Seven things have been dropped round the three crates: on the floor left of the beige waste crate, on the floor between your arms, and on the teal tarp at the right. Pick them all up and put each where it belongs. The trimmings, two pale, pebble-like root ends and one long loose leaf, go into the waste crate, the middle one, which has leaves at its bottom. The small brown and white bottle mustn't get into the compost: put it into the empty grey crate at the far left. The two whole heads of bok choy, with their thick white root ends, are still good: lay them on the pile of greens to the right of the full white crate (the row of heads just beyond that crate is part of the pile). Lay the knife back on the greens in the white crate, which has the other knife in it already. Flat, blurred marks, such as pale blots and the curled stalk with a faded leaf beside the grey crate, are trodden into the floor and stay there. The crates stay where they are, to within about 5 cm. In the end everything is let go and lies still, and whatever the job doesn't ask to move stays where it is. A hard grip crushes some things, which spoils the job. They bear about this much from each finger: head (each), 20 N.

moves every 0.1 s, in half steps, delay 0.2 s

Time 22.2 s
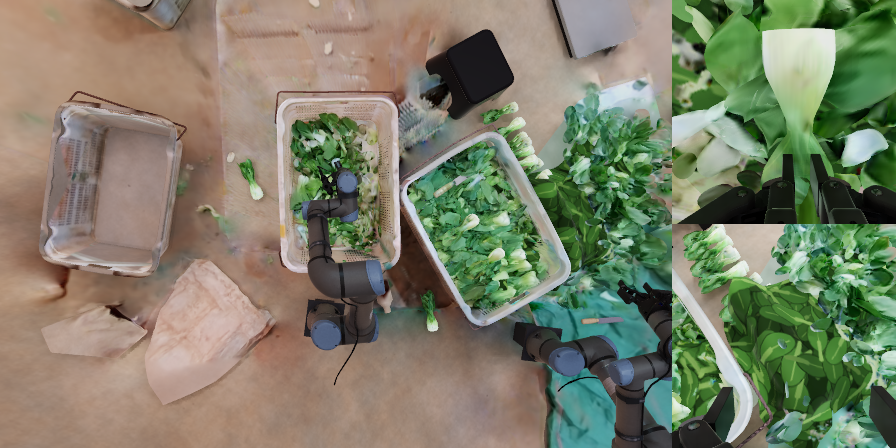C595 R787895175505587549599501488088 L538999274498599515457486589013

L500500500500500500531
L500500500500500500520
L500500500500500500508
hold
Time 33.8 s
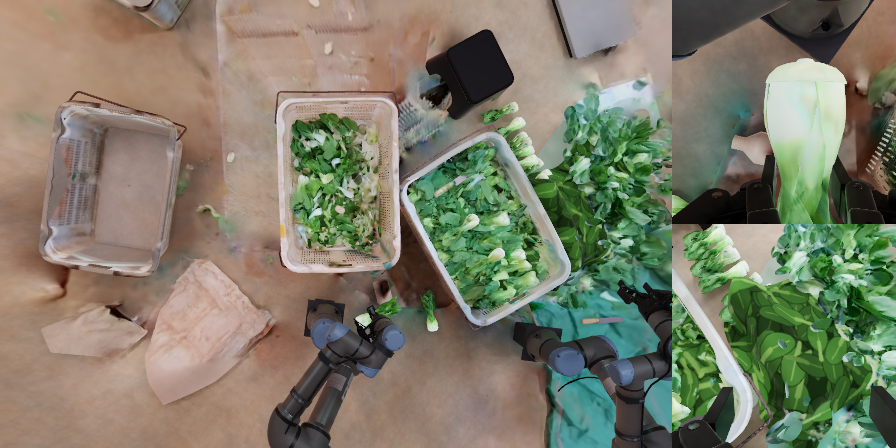C595 R787895175505587549599501488088 L570961125489599497456498590036

L590588411495526505500
L586592411496524502500
L585596414496524502500
L583598416496524502500
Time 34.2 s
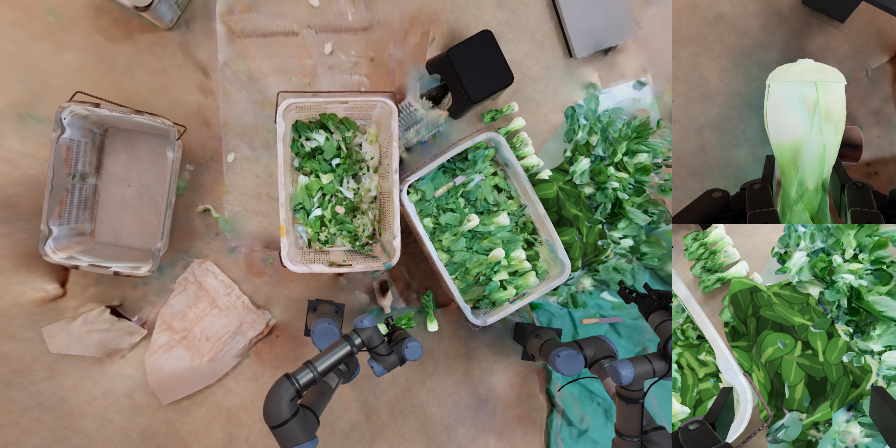C595 R787895175505587549599501488088 L587976109486599496471500596036

L583600416494524503500
L583600418496522502500
L581602418496522502500
L579604418496520502500
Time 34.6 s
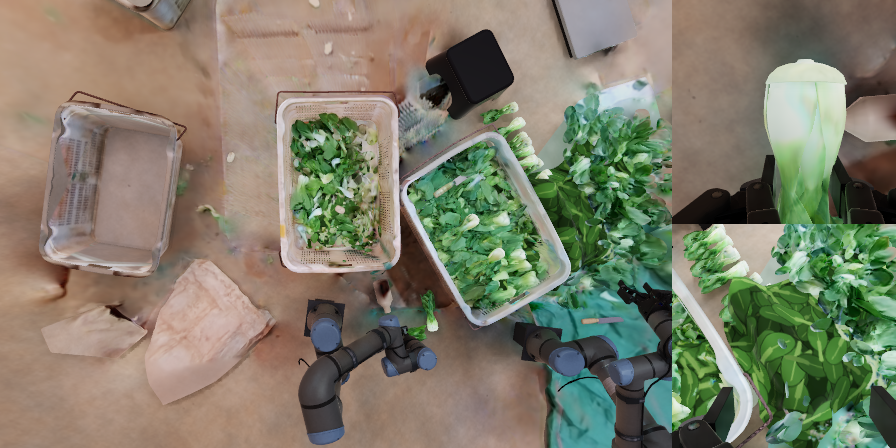C595 R787895175505587549599501488088 L602994094484599495486502599036

L577604419496520502500
L577606421496520502500
L577608421498522500500
L575610421498522500500
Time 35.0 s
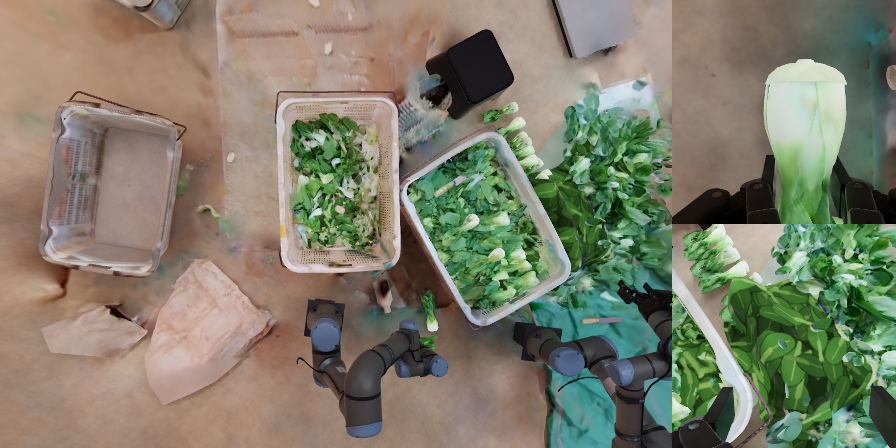C595 R787895175505587549599501488088 L617999079483598496499504600036

L573610421498520500500
L563606432498516502500
L552602444500514502500
L527584471500508500500
